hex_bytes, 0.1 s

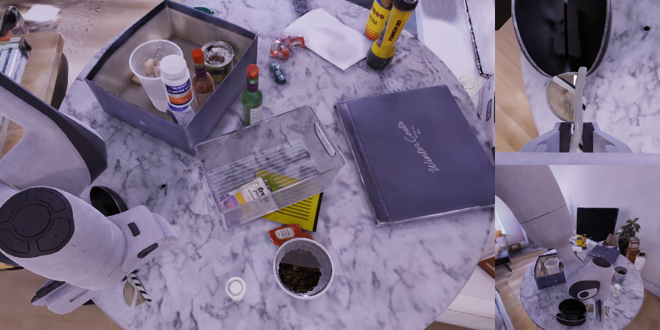R -207 588 94, 0 100 -1, 82 0 57, 11. Camera 670, 0 89 45, 100 0 0

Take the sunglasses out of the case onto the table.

7E08028757FD80080DE3E
